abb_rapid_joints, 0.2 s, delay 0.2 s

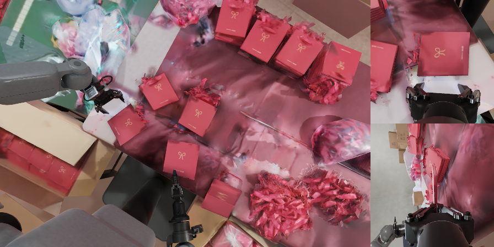R joints -70 25 -45 123 122 36 -21, 246 -40 116, 72 61 -33, -25 -22 -94, 5. L joints -23 -22 96 -91 -7 -9 47, 335 345 17, -11 -28 -95, -92 39 -1, 89. Camera 367 -16 951, 8 5 -100, 53 -85 0
T_ROB_R: MoveAbsJ [-69.7,24.6,-45.0,123.3,122.0,35.7,-20.8], vmax, fine, tool0;
T_ROB_R: g_MoveTo 5.3;
T_ROB_L: MoveAbsJ [-22.6,-22.3,96.2,-91.1,-7.4,-8.8,46.8], vmax, fine, tool0;
T_ROB_L: g_MoveTo 89.4;

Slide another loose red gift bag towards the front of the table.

T_ROB_R: MoveAbsJ [-69.2,31.8,-38.5,122.1,121.1,36.8,-13.6], vmax, fine, tool0;
T_ROB_R: g_MoveTo 0.0;
T_ROB_L: MoveAbsJ [-21.8,-22.9,96.5,-91.6,-7.1,-7.5,45.8], vmax, fine, tool0;
